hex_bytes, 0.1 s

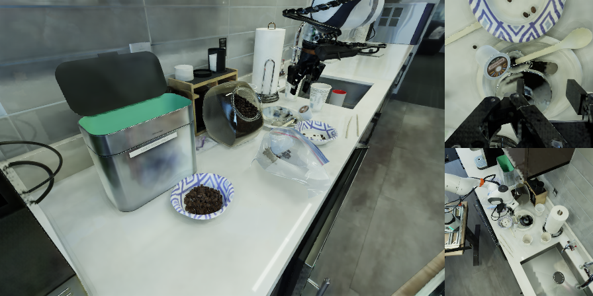R 277 251 756, -6 99 15, -91 1 -41, 52. Camera 412, 0 55 83, 100 0 0

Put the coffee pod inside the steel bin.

7FE78A83A7DA83E5F100A
